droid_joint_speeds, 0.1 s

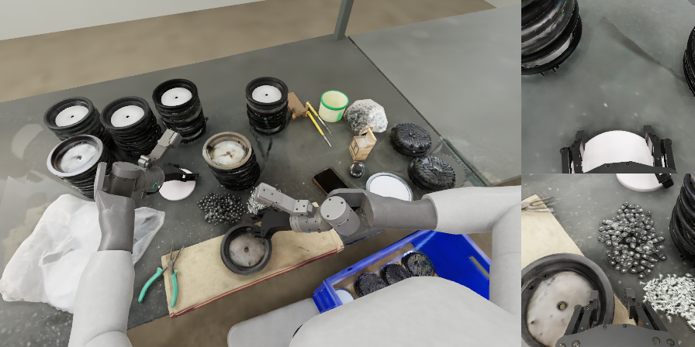R joints 67 52 -91 -120 77 29 -14, 391 24 43, 41 67 -62, 85 -53 -1, 32. L joints -54 29 38 -59 -14 45 -49, 646 179 15, 48 -48 -73, -71 -71 0, 72. Camera 129 86 714, 52 -17 -84, -31 -95 0

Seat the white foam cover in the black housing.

[-0.11, -0.43, 0.28, 0.12, 0.65, -0.13, -0.83, 0.44, 0.08, 0.11, -0.04, -0.17, -0.03, 0.03, -0.02, 0.00]
